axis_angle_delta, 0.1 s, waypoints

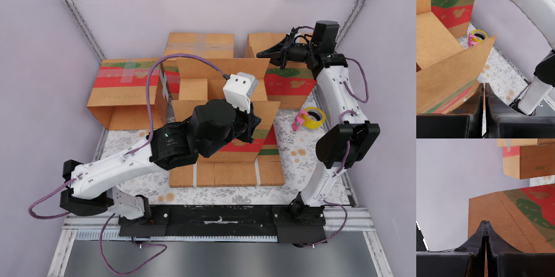R 468 -139 408, 43 89 -16, -10 -13 -99, 0. L 182 -86 435, 67 -71 -19, -65 -70 30, 0. Camera -113 29 855, 49 2 -87, 0 -100 -2

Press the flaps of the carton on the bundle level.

right position: -4.7 0.8 -0.5; rotation: -0.94 -0.33 -0.01 6.9
left position: 3.4 -0.6 -2.2; rotation: 0.82 0.01 -0.57 3.6
